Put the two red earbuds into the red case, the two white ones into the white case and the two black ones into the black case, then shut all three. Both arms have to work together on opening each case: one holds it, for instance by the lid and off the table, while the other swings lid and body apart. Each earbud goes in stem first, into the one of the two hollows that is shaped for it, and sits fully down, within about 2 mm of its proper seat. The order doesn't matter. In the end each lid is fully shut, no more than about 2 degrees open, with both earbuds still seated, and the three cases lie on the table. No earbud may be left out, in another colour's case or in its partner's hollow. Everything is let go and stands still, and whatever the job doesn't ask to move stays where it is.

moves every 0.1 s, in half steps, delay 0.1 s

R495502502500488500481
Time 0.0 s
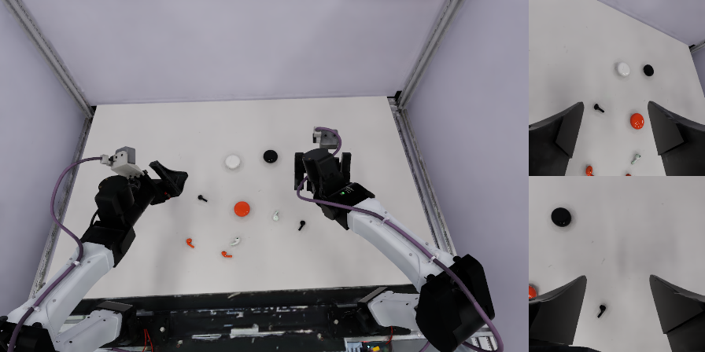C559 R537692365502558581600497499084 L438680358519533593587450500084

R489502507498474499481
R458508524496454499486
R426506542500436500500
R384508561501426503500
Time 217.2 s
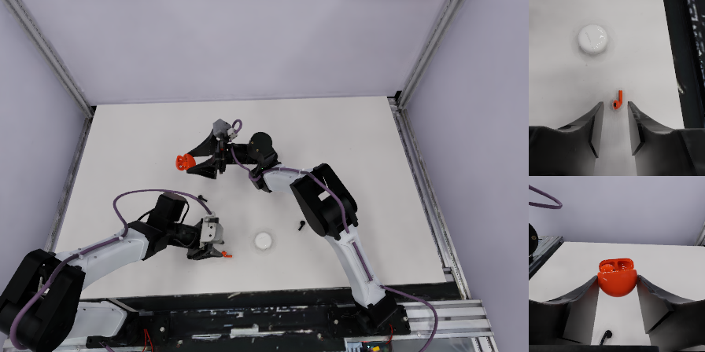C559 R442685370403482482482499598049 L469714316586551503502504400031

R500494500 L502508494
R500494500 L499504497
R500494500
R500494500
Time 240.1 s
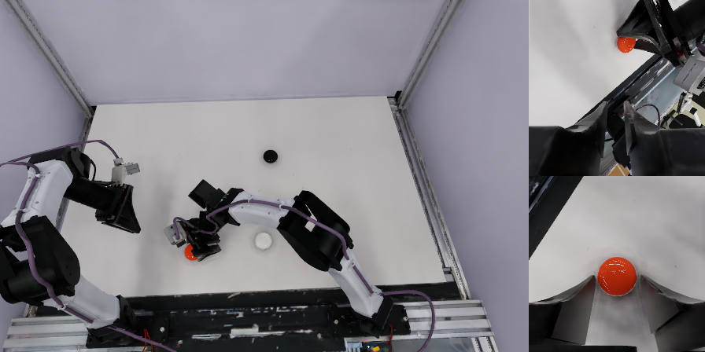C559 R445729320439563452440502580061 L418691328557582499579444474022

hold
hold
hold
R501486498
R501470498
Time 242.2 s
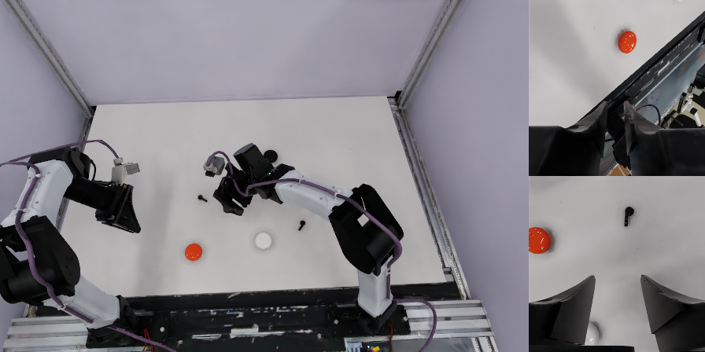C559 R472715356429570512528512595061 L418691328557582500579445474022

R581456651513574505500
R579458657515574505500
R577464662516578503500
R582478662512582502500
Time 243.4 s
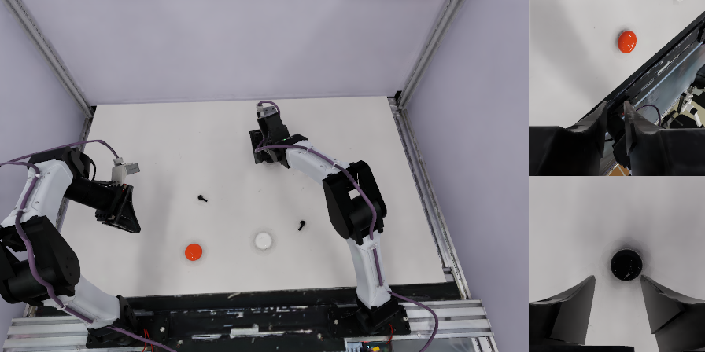C559 R502722401478574563596507526061 L418691328557582500579445474022

R512492525513524500500
R510482525515518501500
R510474527515516501500
R510474527515514501500
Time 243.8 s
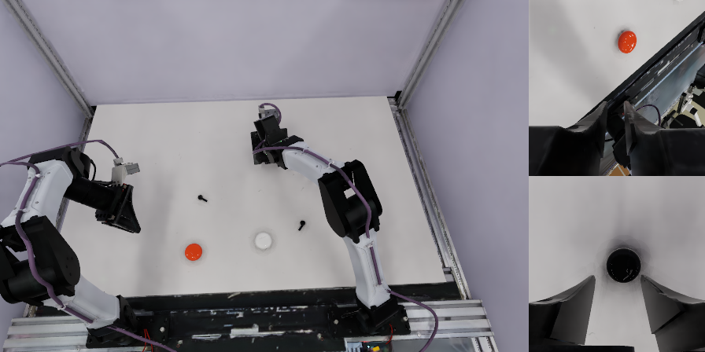C559 R503725401483575564598506518061 L418691328557582500579445474022

R509474524515514499500
R508472526515512499500
R507474523515512501500
R504476520513508500500
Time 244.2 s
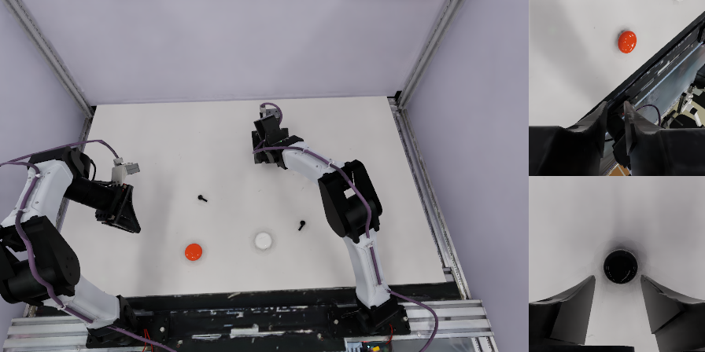C559 R504724402486574565599505515061 L418691328557582500579445474022

R501480515510506501500
R497484508506502502500
R496488505
R496490501
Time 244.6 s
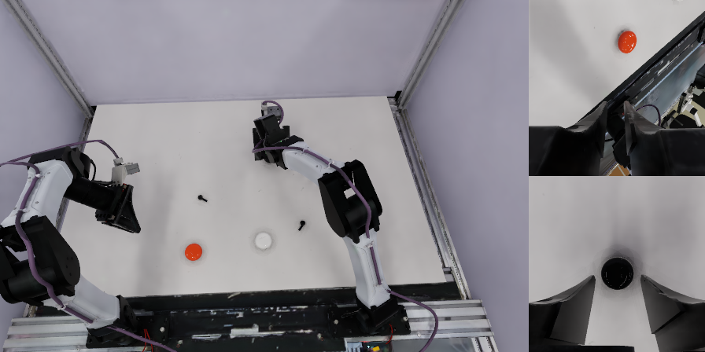C559 R505723404488571569599504512061 L418691328557582500579445474022

R496492501
R496492501
R496492501
R496492499
R496494499
R499496497
R499496497
R499496497
R498496499
R498496499
R500496500
hold
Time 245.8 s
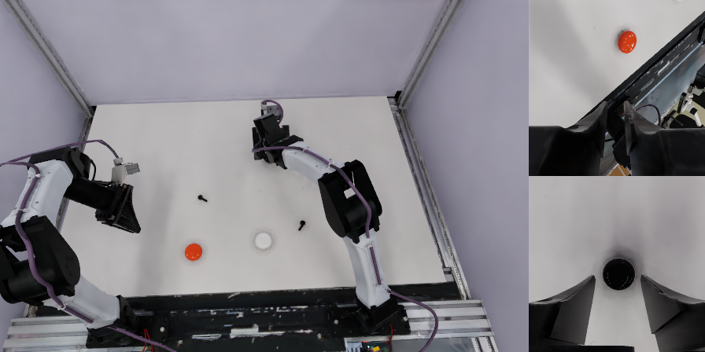C559 R504722404488571569599505512061 L418691328557582500579445474022

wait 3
R506510502
R509520503
R511524506501502498500
R511532506
R513538505
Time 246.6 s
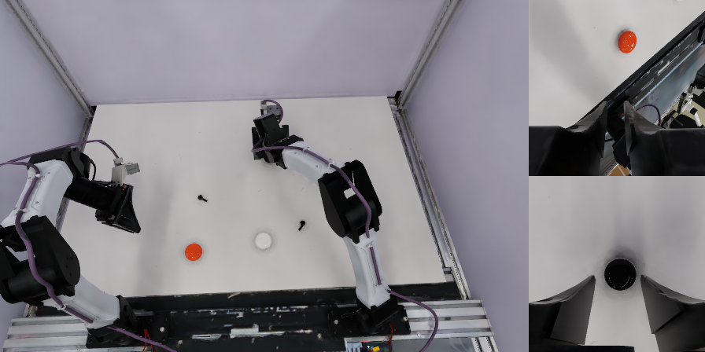C559 R504722405487571569599506513061 L418691328557582500579445474022

R514546503
R515554501
R516558497495502496500
R517566493493502495500
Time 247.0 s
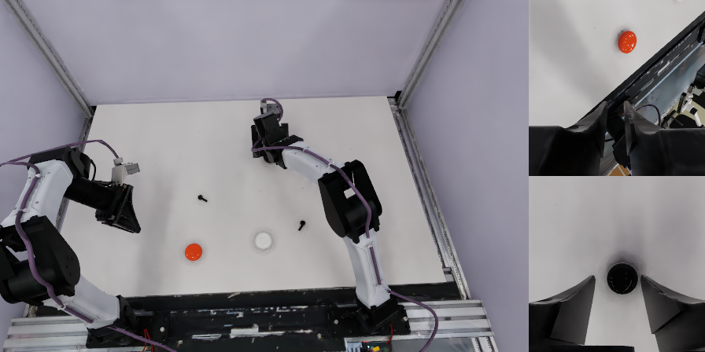C559 R503721406486568572599507513061 L418691328557582500579445474022

R520572490492502493500
R520572490492502493500
R520570490492502493500
R520568490492502493500
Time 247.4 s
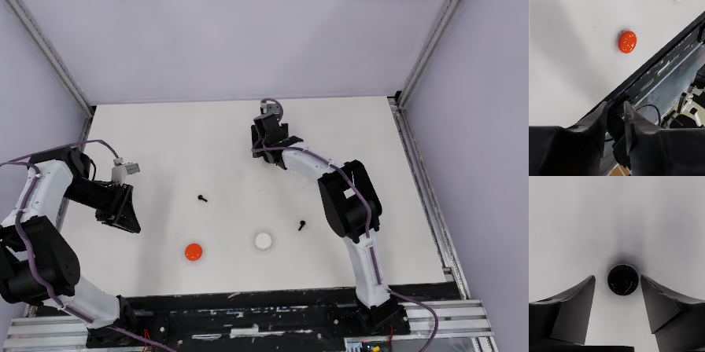C559 R502721407485568572599508513061 L418691328557582500579445474022

R520568490490502492500
R521568488490502492500
R521568488490502492500
R518564489490502492500
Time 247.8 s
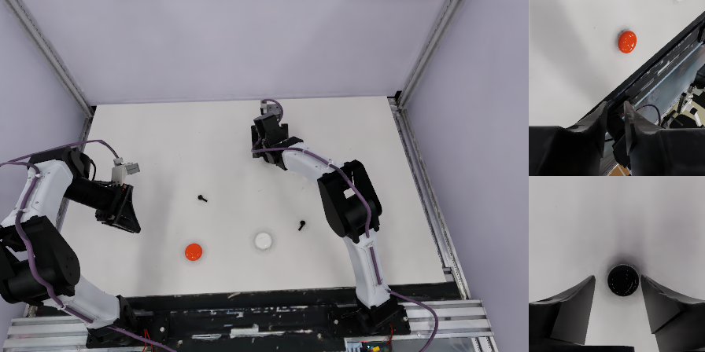C559 R503722406485568572599508513061 L418691328557582500579445474022

R515550493492502493500
R509522499
R505496504
R503492503
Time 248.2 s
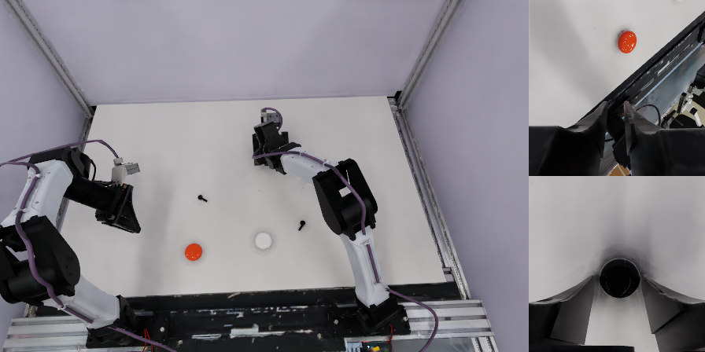C559 R504730404487571569599505513061 L418691328557582500579445474022

R503492503
R501492503
R501492503
R499492502
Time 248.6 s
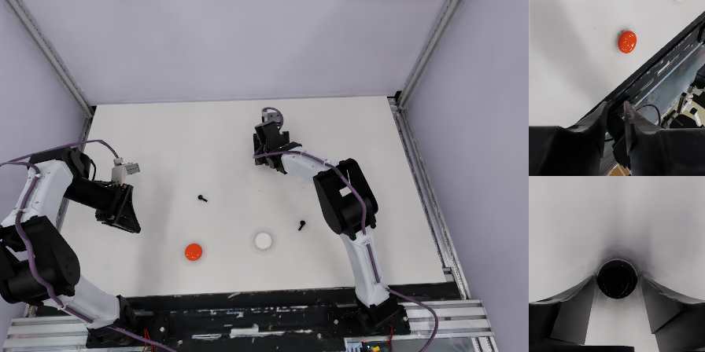C559 R505730405488571569599505512061 L418691328557582500579445474022

R499494502
R499494502
R499494502
R499494502
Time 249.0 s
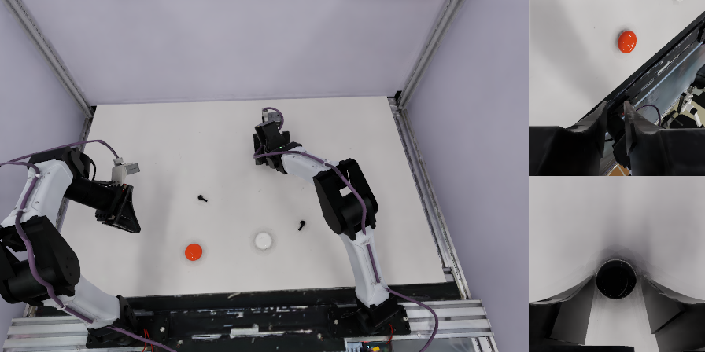C559 R505730405489571569599504512061 L418691328557582500579445474022

R499494502
R499494502
R499494502
R499494502
R499494502
R500494500
R497494501501500503460
R498494499501500503460
R498494499501500503460
R498494499501500503460
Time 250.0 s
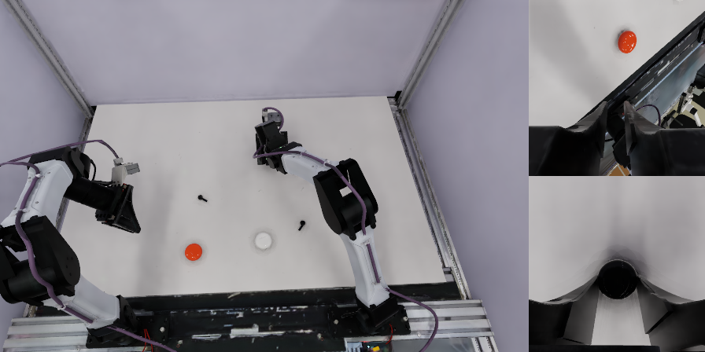C559 R505730405489571569599504512049 L418691328557582500579445474022

R498496499501500503460
R498496499501500503460
R498480499
R498464499
R498450499
R498438499
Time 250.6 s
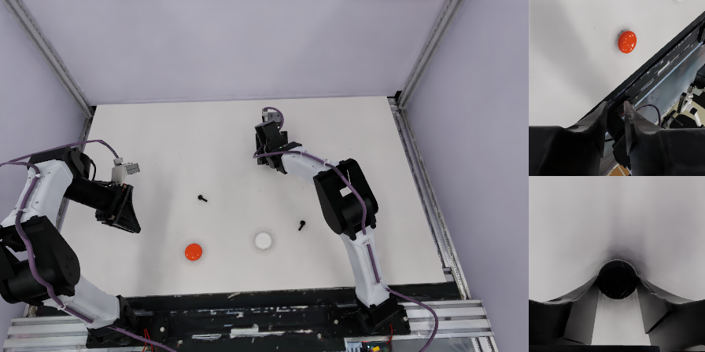C559 R505730405489571569599504512049 L418691328557582500579445474022

R501434496502488501490
R506434496502478501490
R526444473502460501490
R550458447499444497490
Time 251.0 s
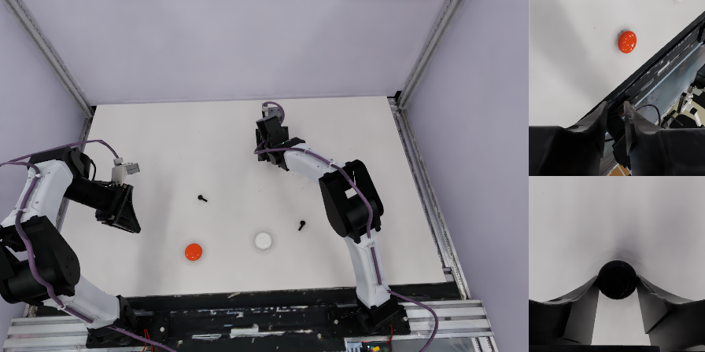C559 R506722404485570570599505516049 L418691328557582500579445474022

R566492426497434497490
R562508426501426498490
R530520449504430501490
R504528465506434502490
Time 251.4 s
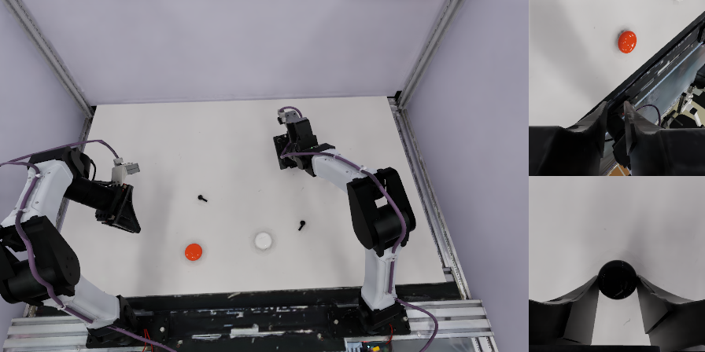C559 R520720394471573562593504538049 L418691328557582500579445474022

R477532486507450505490
R469540491507464505490
R474540495503478503490
R480544497501486503490
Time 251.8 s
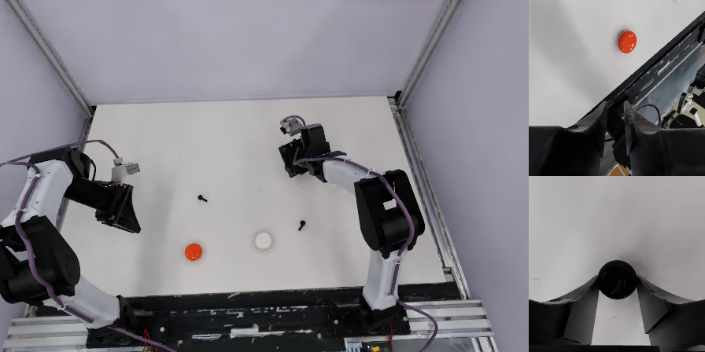C559 R521723392459571557583503555049 L418691328557582500579445474022

R484546497497488501490
R486550491495490502490
R487548489493490502490
R488542487493492502490
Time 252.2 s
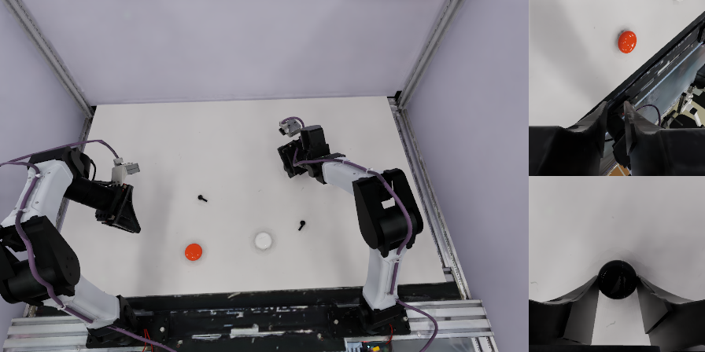C559 R520724393458570558582502557049 L418691328557582500579445474022

R489538490493492502490
R489538488493492502490
R489538488491492501490
R492536487492494499490
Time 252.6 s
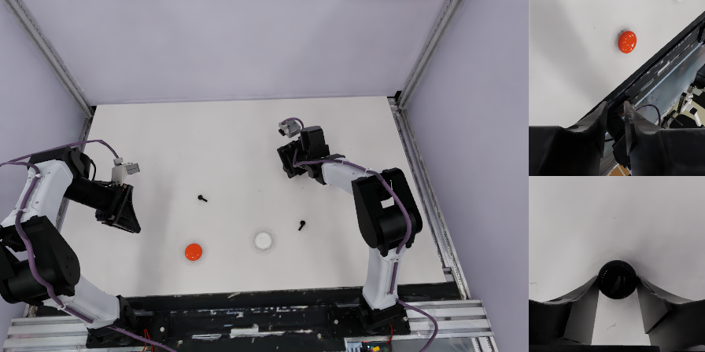C559 R519725393457569558582503558049 L418691328557582500579445474022

R495524490494496500490
R496508494
R496498499
R497496501
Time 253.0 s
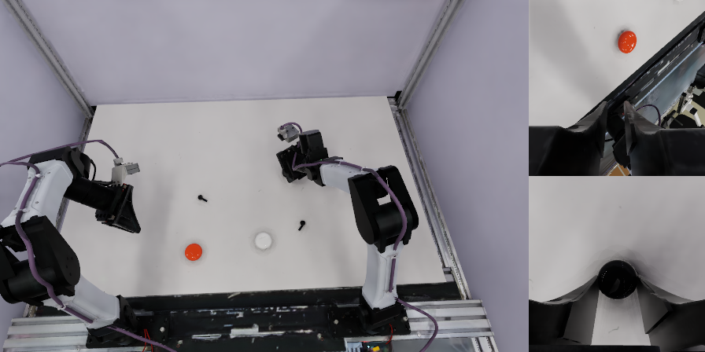C559 R519730391456571554580505559049 L418691328557582500579445474022

R497496501
R497496501
R497496501
R499496502
R499496502
R499496502
R499496502
R499496502
R497496501
R499496502
hold
R499496502
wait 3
R499496502502500501514
R499498502502500501514
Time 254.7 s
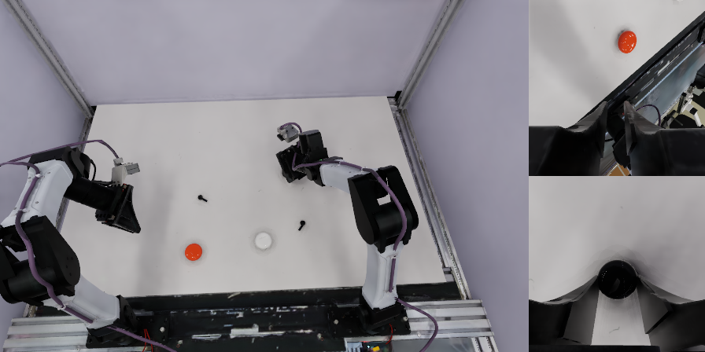C559 R519730391455571554580505560049 L418691328557582500579445474022

R499498502502500501514
hold
hold
hold
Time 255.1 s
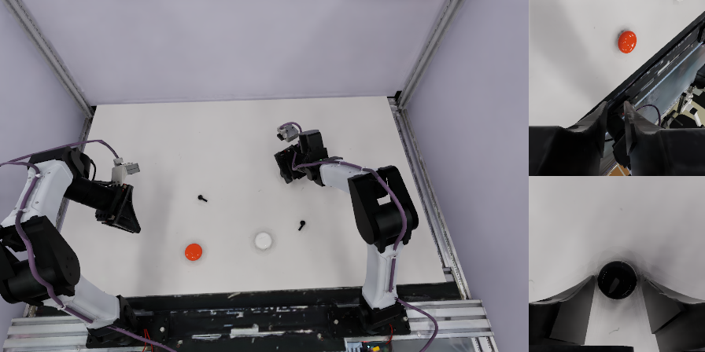C559 R519729391455571555580505560062 L418691328557582500579445474022

hold
R501486498
R501472498
R501452498
R501430498
R500422500
R499422504
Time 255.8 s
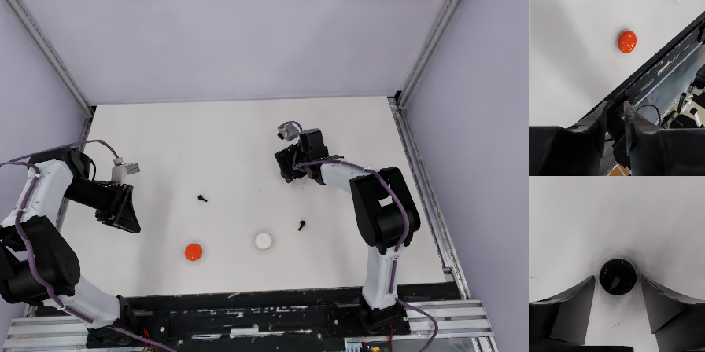C559 R519726391455571554580505560062 L418691328557582500579445474022

R497444501500514500500
R498470495498526499500
R500484494498550499500
R506486496499572502500
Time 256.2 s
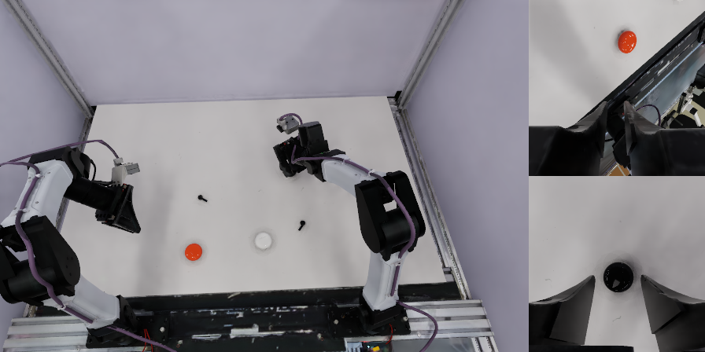C559 R517720392458570557583504556062 L418691328557582500579445474022

R515484499501588503500
R523486502503596503500
R530488504505602504500
R534490505506604502500
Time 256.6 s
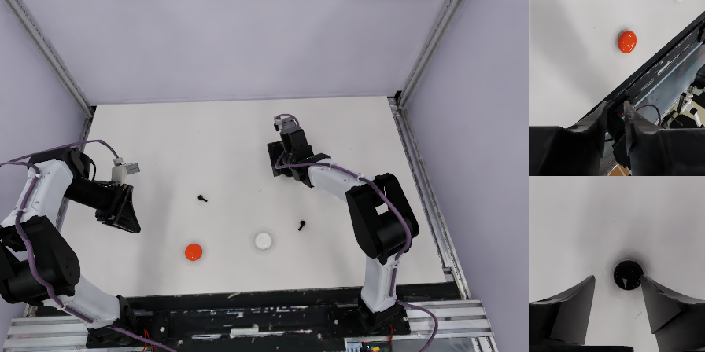C559 R515719390478570568596503527062 L418691328557582500579445474022

R533492507506606502500
R534502505504606499500
R540518495499608497500
R545526486496608494500
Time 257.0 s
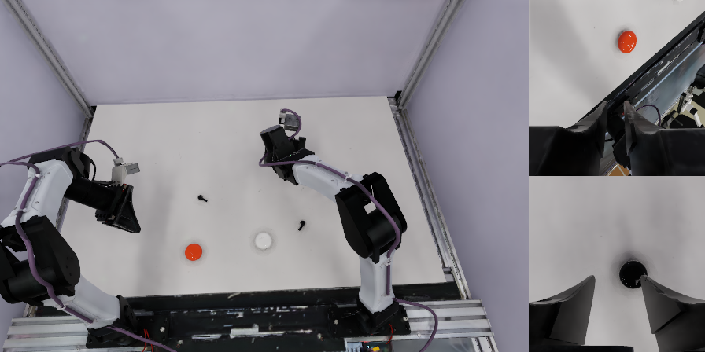C559 R514715393507566575598508484062 L418691328557582500579445474022

R549524481496606492500
R553522474495602490500
R556520467494588485500
R558518461493574483500
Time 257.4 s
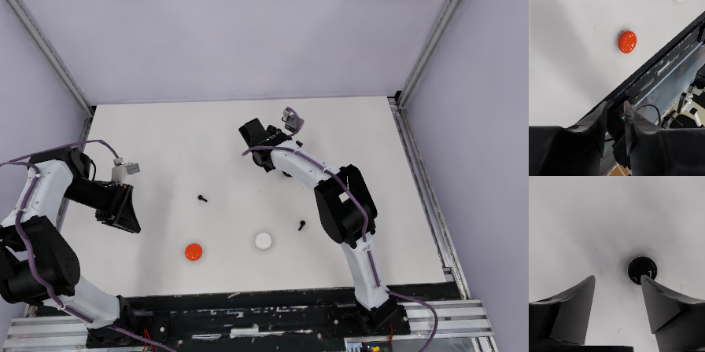C559 R513716395535567566581513443062 L418691328557582500579445474022

R559528457490550480500
R556534460491532478500
R550528466491518478500
R542520476492512480500
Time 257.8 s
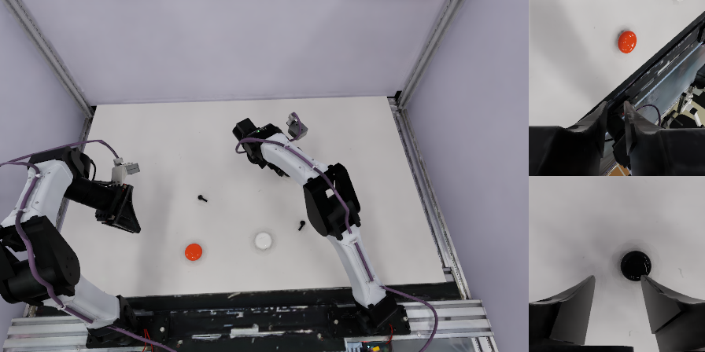C559 R516719392548568555566513426062 L418691328557582500579445474022

R539518480492508480500
R537518479492506480500
R536518481493506478500
R536518481491506478500
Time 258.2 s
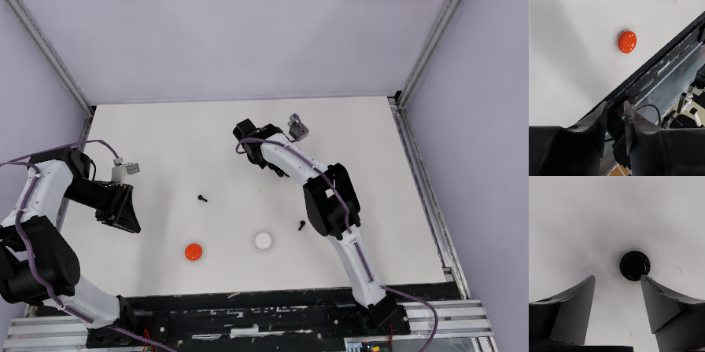C559 R516719392549567555564514425062 L418691328557582500579445474022

R534518480490504480500
R527514484491502484500
R516500491496502492500
R510494495
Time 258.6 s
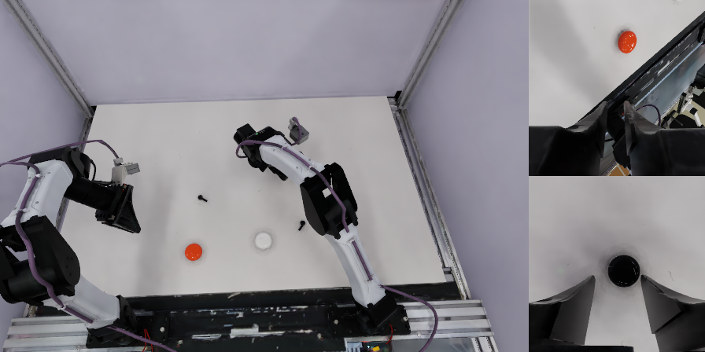C559 R520722390556565551564506423062 L418691328557582500579445474022

R505494498
R500496500
hold
hold
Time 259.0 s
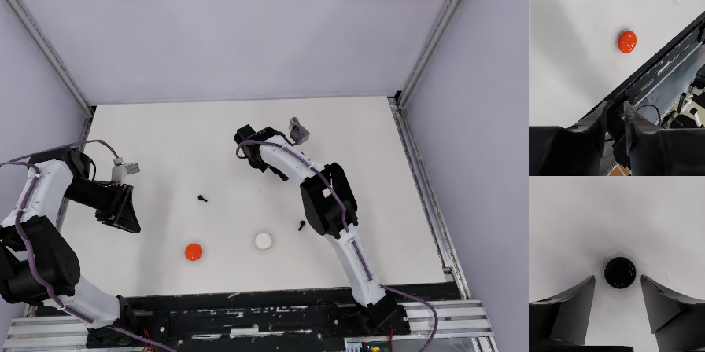C559 R521722389557564551564505423062 L418691328557582500579445474022

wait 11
R508508503499502502500
R514518503499504502500
R518526504
R511526504
R504524508
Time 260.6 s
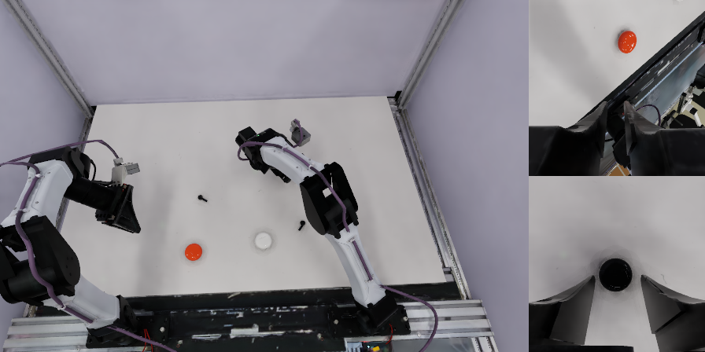C559 R523724388558565549563503422062 L418691328557582500579445474022

R495520507
R494520506
R492520504
R492520504
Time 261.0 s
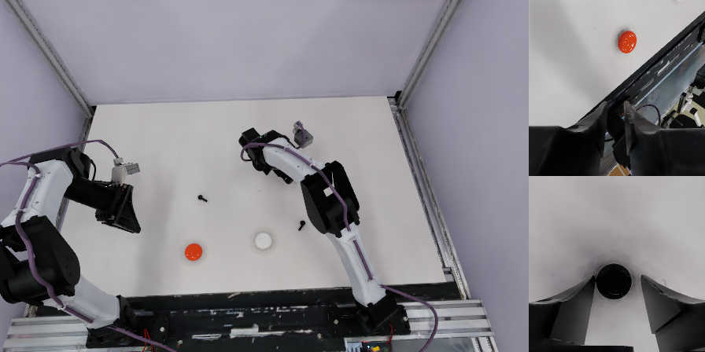C559 R524726389559565549562504421062 L418691328557582500579445474022

R492520504
R495518502
R496518501
R496516501
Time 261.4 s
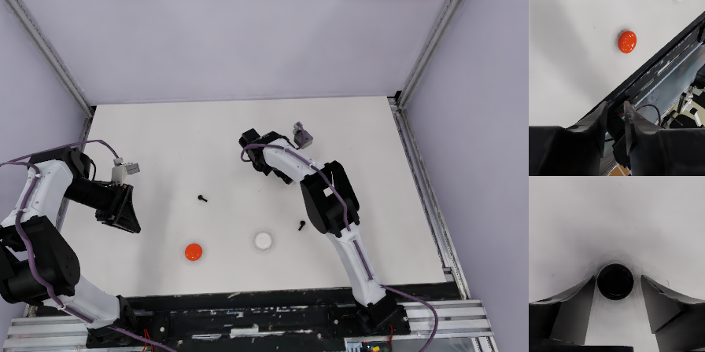C559 R524727390558564550562505421062 L418691328557582500579445474022

R496514501
R496514501
R496514501
R496514499
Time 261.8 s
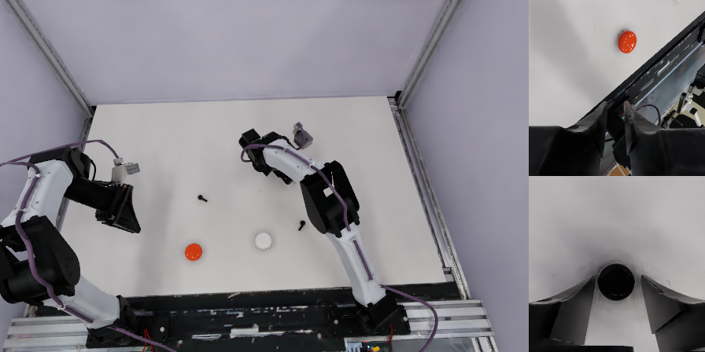C559 R524727390558564550562506422062 L418691328557582500579445474022

R499512497
R499512497
R499512496
R499512496
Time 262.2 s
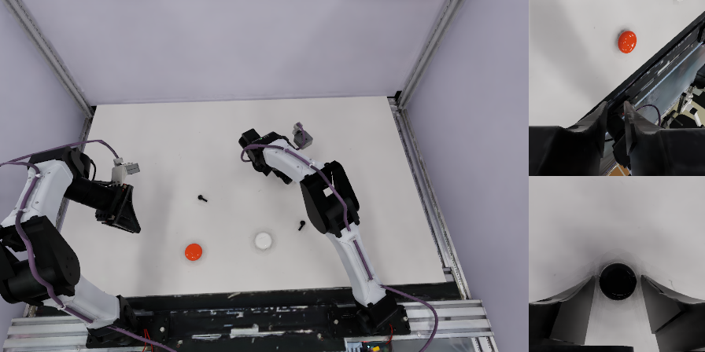C559 R523728390557565550562506422062 L418691328557582500579445474022

R501510496
R501506498
hold
hold
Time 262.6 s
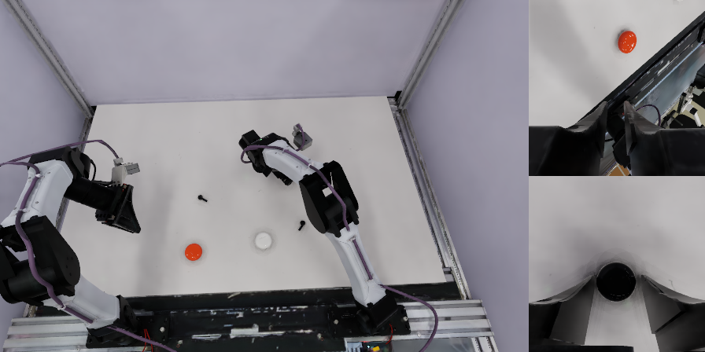C559 R523729390558565549562505421062 L418691328557582500579445474022

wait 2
R494498500
R488498498
R486498497
R483494500
R485494501
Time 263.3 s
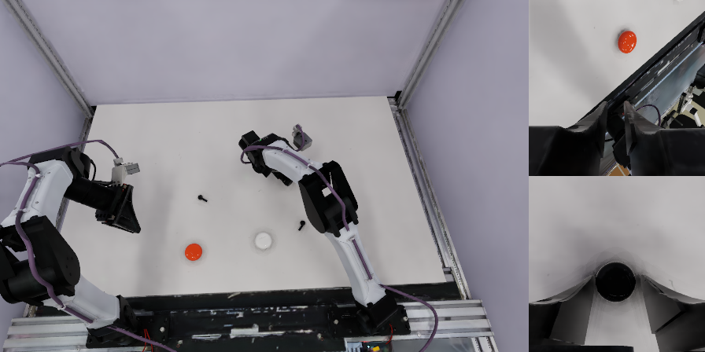C559 R523730389558565549562504422062 L418691328557582500579445474022

R485494499
R487492500
R487492500
R487492500
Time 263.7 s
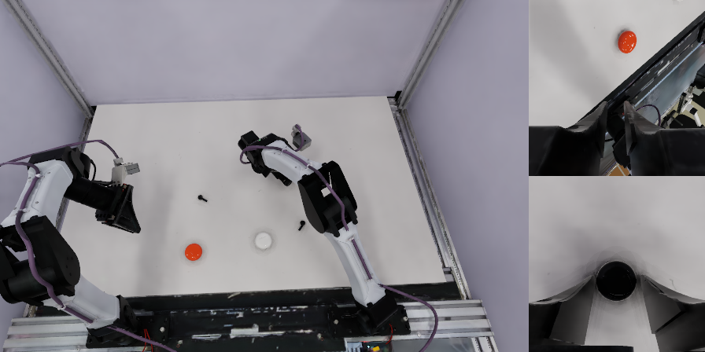C559 R523730389558565549562504422062 L418691328557582500579445474022

R493494502
R499494502
R504494501
R504496501
